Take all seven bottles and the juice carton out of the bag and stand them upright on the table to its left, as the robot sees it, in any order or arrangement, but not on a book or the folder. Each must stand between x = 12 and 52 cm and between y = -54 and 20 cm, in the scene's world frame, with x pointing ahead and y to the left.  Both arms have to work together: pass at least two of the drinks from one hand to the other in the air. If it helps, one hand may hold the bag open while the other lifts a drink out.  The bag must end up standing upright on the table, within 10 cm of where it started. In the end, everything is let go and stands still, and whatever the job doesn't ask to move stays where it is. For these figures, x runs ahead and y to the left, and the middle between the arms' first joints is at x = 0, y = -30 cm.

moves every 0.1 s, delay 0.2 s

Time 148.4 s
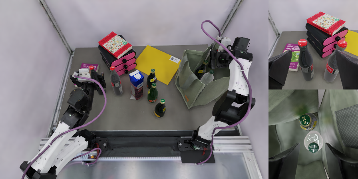C560 R610687396490574566599500515052 L441657366501494600600500499085

R500507496
R500502498
R499501498
R499501498
R499501498
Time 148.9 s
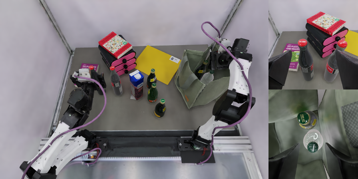C560 R610689396490576564599501515052 L441657366501494600600500499085

R499501498
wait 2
R500508499
R500516499
R501522500
R502518504
R504510508506500498500
R504504511507500498500
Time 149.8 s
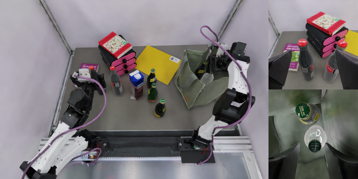C560 R609697393488579559599504515052 L441657366501494600600500499085

R504500511507500498500
R504497511507500497500
R503497510507500498500
R503499509506500498500
R502499509506500498500
